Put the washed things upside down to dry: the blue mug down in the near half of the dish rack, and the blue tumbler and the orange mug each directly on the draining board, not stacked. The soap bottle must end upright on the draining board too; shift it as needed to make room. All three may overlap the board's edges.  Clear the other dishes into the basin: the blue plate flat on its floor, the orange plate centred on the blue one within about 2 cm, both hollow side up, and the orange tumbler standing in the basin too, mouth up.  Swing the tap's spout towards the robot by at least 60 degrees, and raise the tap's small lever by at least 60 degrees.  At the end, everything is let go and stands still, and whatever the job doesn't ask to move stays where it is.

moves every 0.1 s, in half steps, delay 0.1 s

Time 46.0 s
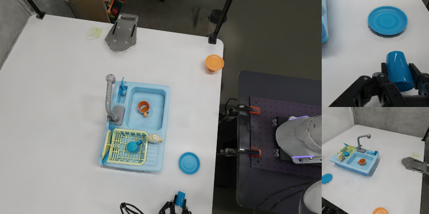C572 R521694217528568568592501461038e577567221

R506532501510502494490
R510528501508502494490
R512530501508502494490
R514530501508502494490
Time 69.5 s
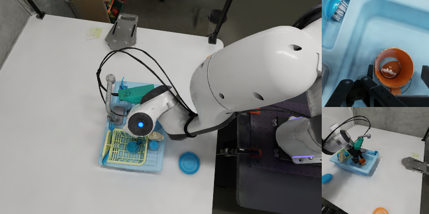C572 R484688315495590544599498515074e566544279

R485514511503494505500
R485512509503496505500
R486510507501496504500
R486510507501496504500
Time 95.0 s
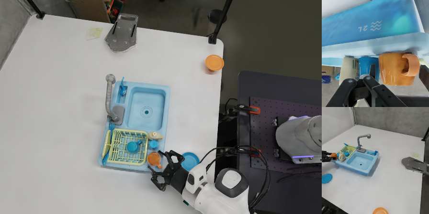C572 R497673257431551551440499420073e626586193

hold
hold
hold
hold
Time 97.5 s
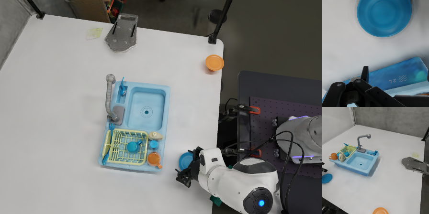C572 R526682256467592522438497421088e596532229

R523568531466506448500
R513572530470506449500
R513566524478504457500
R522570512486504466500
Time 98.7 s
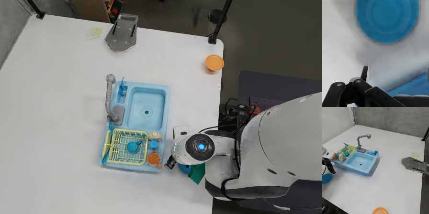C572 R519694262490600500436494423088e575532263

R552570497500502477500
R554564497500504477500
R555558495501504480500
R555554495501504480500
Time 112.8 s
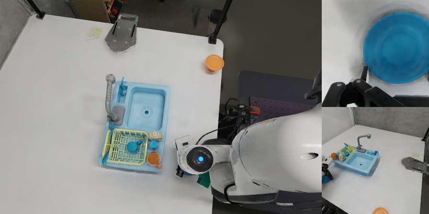C572 R531707256501600501451501413088e570540259

R494500500
R493494494
R496494493
R498494493
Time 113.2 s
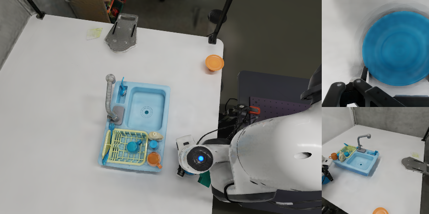C572 R532708255501600500451501413088e569541259

R499496496
R497496497
R497496497
R496496499500500502494
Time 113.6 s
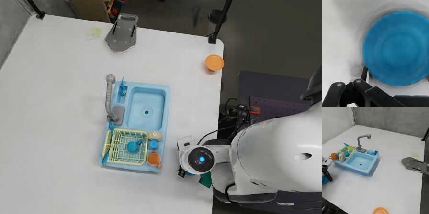C572 R532708255501600500451501413088e569541259

R494496499500500502494
R496496499500500500495
R496496499
R496496499
R496496499
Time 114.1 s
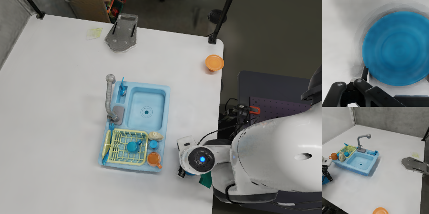C572 R532708255500600500451500413087e569541259

R496496499
R496496499
R496496499
R496496499
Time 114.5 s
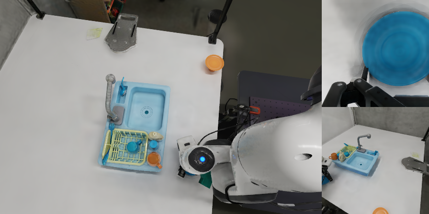C572 R532708255500600500451500413087e569541259

R496496499
R496498499
R496498501
hold
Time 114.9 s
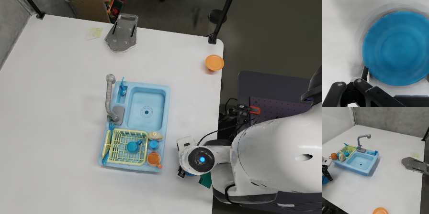C572 R531708255500600500451500413087e570541259

hold
hold
hold
hold
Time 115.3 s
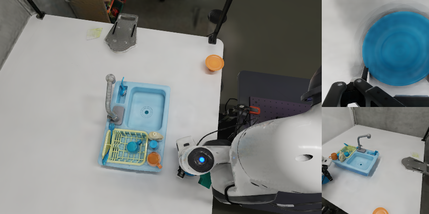C572 R531708255500600500451500413087e570541259

hold
hold
hold
hold
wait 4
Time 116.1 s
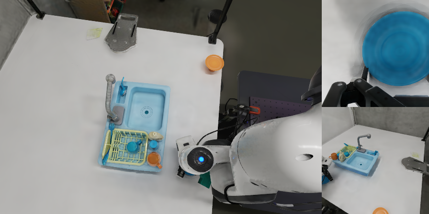C572 R531707255501600500451501413086e570541259

R502480500500500502460
R501462502
R509434531500498506490
R520410561501494511490
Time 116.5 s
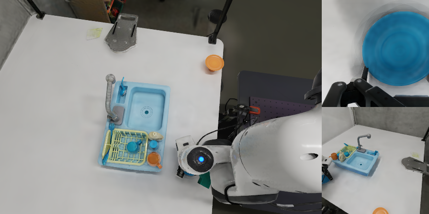C572 R530703256499600500452500413086e573536261

R525398597505492514490
R524394619506488516490
R512408616507488512490
R501424603506490510490
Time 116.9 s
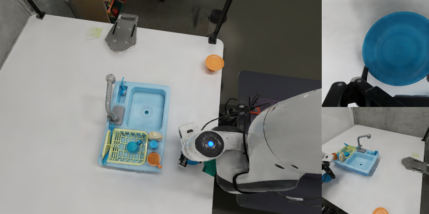C572 R531690273494600504455501411086e579528266

R492438589507490506490
R493458560503492503490
R489464559504492499490
R484466564505492495490
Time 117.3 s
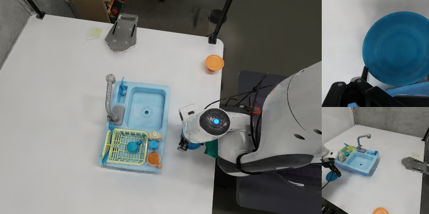C572 R529684283493600506457502410086e584522270

R475464576507492496490
R472470563505494497490
R467472566507494496490
R464474571508494494490
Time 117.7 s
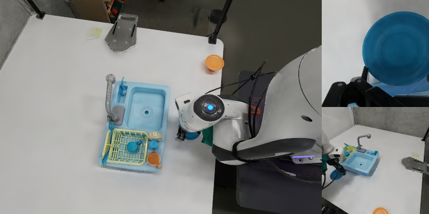C572 R527679293495599509459506409086e586520272

R459472580508492492490
R463476567507494496490
R456478567507492496490
R451480570507492496490
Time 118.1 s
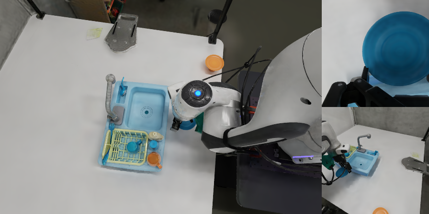C572 R521675304499599512461510409086e587520275

R443480578506490493490
R450486566505490495490
R437496561505488497490
R425508553502484499490
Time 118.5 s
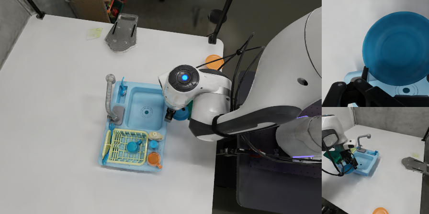C572 R515670312500599513463512408086e586520277

R411516550500482498490
R425522537500486498490
R417534518498484501490
R412544498493482504490
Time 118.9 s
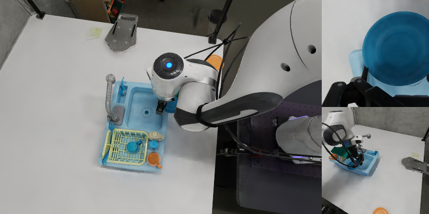C572 R506669318500599513470512405086e583524280

R399550485490480508490
R416548489490484506490
R415552487490484508490
R412554482488484507490
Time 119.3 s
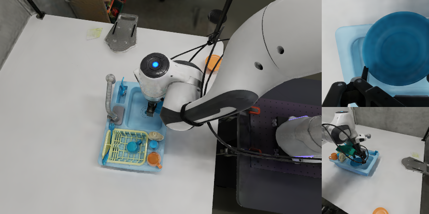C572 R494673315496600508479507403086e578529284

R405558476487482509490
R420572482490486508490
R439582487492490506490
R456584493495494505490
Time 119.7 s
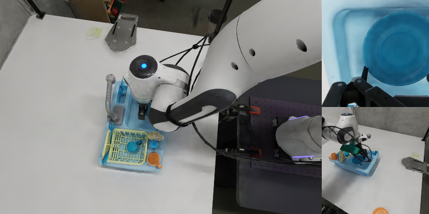C572 R485678312492600503486502401086e573535287

R466572496495496505490
R471564499496498507490
R475556500498500508490
R479552501498500508490
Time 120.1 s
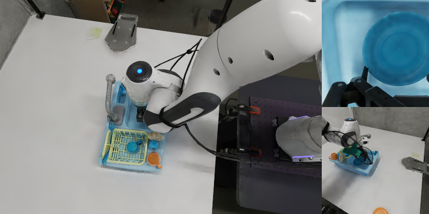C572 R483685312493600501488501401086e569541288

R482548499498500508490
R482546499498500508490
R482546499498500508490
R482546499498502508490
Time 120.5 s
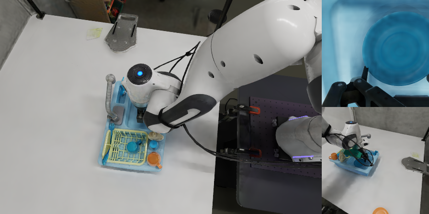C572 R483688312493600501489501401086e568543289

R482544498498502508490
R484538498498502508490
R484532498499500506490
R484526498499500506490
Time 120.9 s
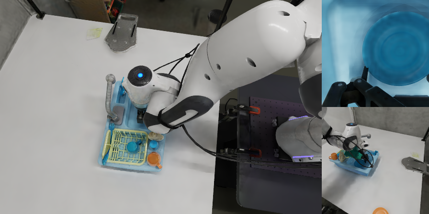C572 R482691312493600501488500401086e567545289

R484524498498500508490
R486524499499502506490
R488524499499502506490
R488524499
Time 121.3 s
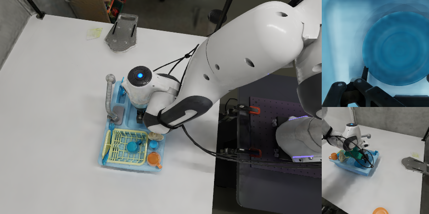C572 R482692312492600501488500401086e567546290

R492518500
R494510499
R496502499
R498496500
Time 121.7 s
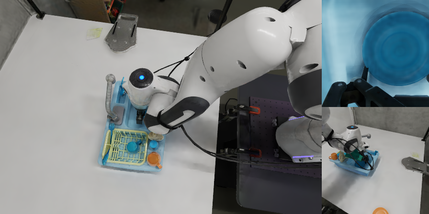C572 R480695312490600501488499401086e566548291

R500494500
R502494500
R504496499
R504496499
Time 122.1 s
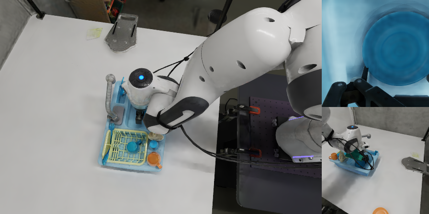C572 R480694312490599501488499401086e566549291

R504496499
R504496499
R504496499
R504496499
R504496499500500500514
R504496499
R504496499
R504498499
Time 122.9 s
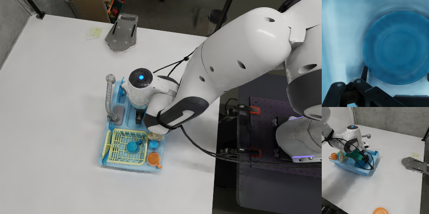C572 R480694312490599501488499401088e566548291

R506498500
R506500500
R504500499
hold
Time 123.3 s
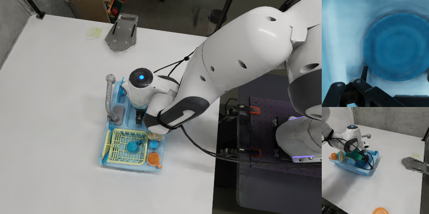C572 R480694312490599501488499401088e566548291

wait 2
R496484501
R491466502
R494438500
R500418500
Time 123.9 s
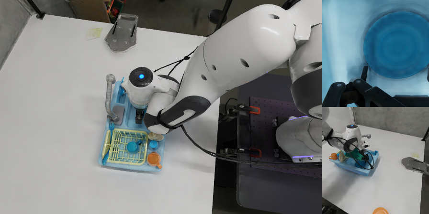C572 R479691312488599501488500401088e567545290

R531408508501490490460
R557404519502482482460
R583426531502470474461
R597448541503462470471
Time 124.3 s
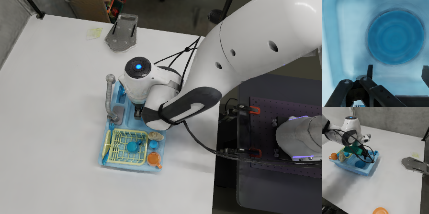C572 R484677314495600500495500400061e573537290

R583472537504466474480
R583486539502466474490
R584490542503462472500
R569492536502466476500
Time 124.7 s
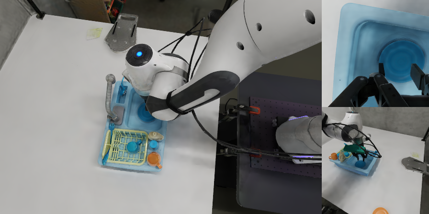C572 R495674318506600501508500400045e577532292

R570488542500464475500
R575486548499460471500
R558488541500468477500
R559488546498466477500
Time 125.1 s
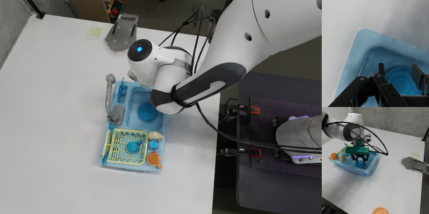C572 R505674323518598502524498403045e579531294

R564490549495462472500
R572490557492456467500
R571490563490454465500
R565490570490454467500
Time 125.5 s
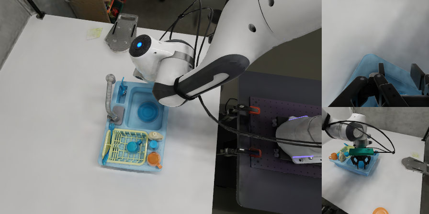C572 R518673330533594503542488410045e580530296

R559494570488456466500
R554498571486456466500
R552504571485456463500
R547510574483456463500
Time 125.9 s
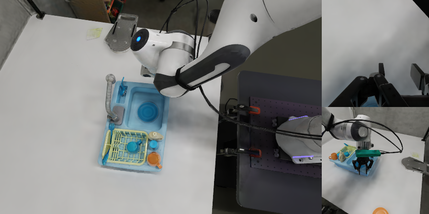C572 R528671336546589504554475420045e580531299

R545512573481458462500
R541516574478460464500
R539516576476460463500
R536518577474462463500
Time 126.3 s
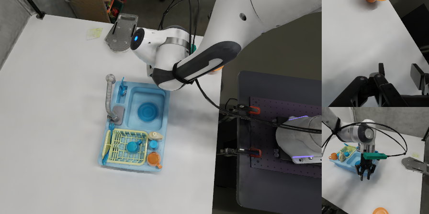C572 R538671344560580505562457435045e578536302

R536520579472462462500
R534524579472464462500
R532528578470466462500
R528532579470468462500
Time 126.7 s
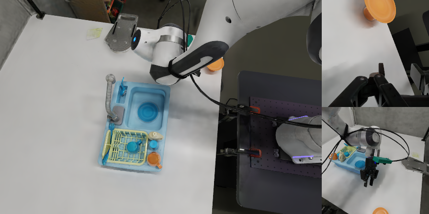C572 R546673352573569506563438453045e574544307

R523536580469468461500
R517542581467470461500
R515546580467472461500
R508548576468474463500
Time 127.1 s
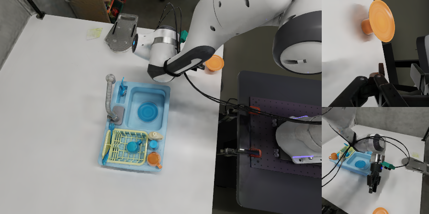C572 R552676361583555507555421473045e570556311

R503548571469478467500
R499544562474482471500
R492534548483488479500
R492528541486490482500
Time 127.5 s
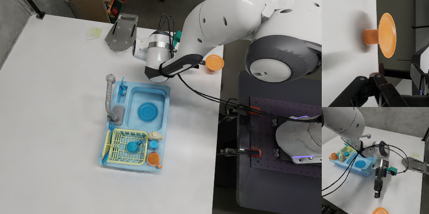C572 R555682368589545507545411488045e568569314

R491524537487490484500
R493520535487490486500
R496520534487492486500
R496520532489492487500
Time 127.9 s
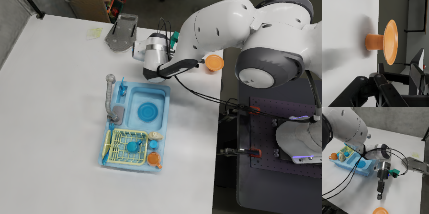C572 R555684371591540507540409495045e567578315

R498520532489492487500
R498522531489492487500
R496518524492492490500
R495516519494494492500
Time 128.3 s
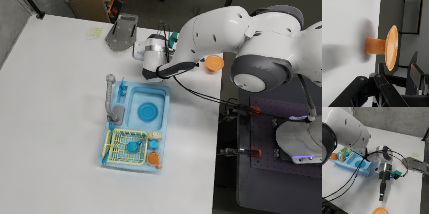C572 R556686374593536507536407501045e567584316

R492510515498496493500
R493506513498496493500
R493506513499496496500
R495506511499496496500
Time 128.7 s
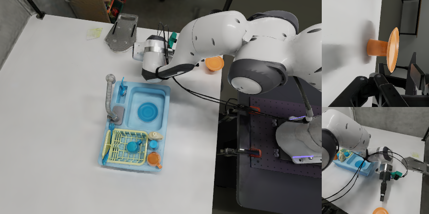C572 R556686374593535507535406501045e567587316

R496506509
R494502509
R490498506
R491496504
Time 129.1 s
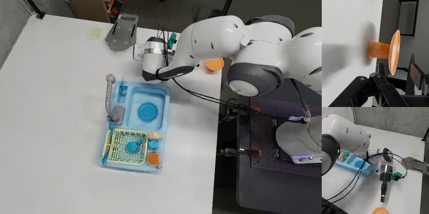C572 R556687376594534508534406502045e567590315

R492494500
R496496499
hold
hold
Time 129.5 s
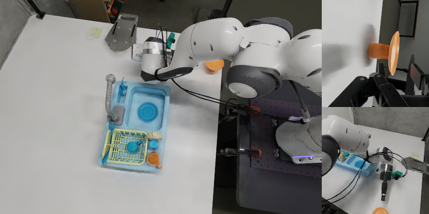C572 R555687376594534509534406502045e567591315

R504500499
R504500499
R505500497
R503502497
R503502497
R503500497
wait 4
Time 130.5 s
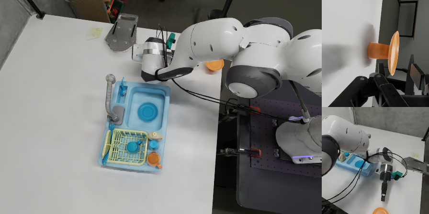C572 R555687376594533509533406502045e567591315

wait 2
R510508501
R522516501
R534522504
R540526506
R539522508
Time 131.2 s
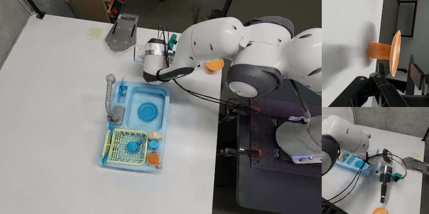C572 R559689375594533508532405504045e567590316

R531516508
R525510506
R519508507
R519508507
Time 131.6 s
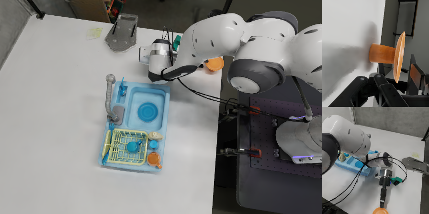C572 R563691375594533507532405504045e568588317

R519508507
R518510509505498503500
R516508510505498503500
R510506509505498503500
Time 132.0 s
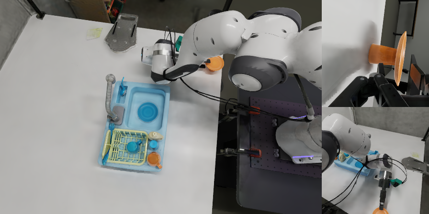C572 R566692375594533507532405504045e568586318

R504504509505498503500
R500504508505498503500
R499504510505498503500
R498504510505498503500
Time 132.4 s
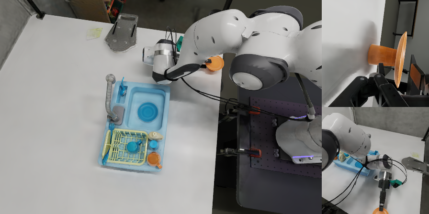C572 R567692376594533508532406504045e568585318

R500504508
R499502504
hold
hold
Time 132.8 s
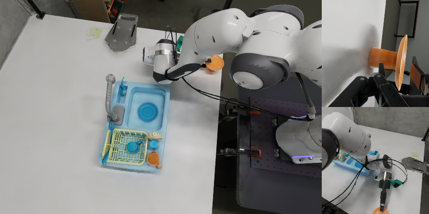C572 R567692377594534509533406503045e568584318

hold
hold
hold
R500502498500502500460
R500502498500502500460
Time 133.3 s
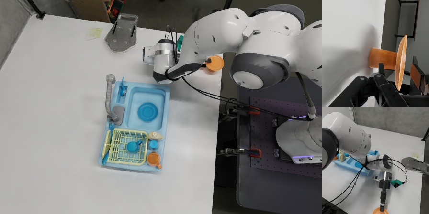C572 R567692377594534509534406502038e568584318

R500502498500502500460
R499502498500500500467
R499500498500500500476
R498500500500500500486
